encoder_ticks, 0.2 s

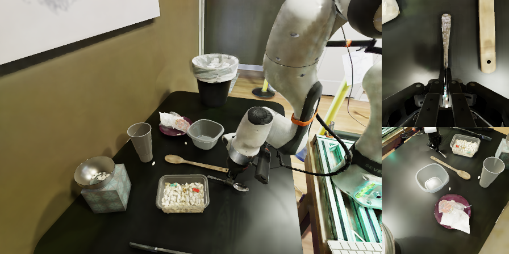R joints 37 37 -31 -149 -52 198 65, 405 90 15, 18 -1 -98, -3 -100 1, 6. Camera 350 561 641, 32 -73 -60, -93 -38 -4
2472,2463,1695,358,1460,4299,2792,6

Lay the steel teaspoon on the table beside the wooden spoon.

2463,2455,1699,355,1451,4296,2794,36
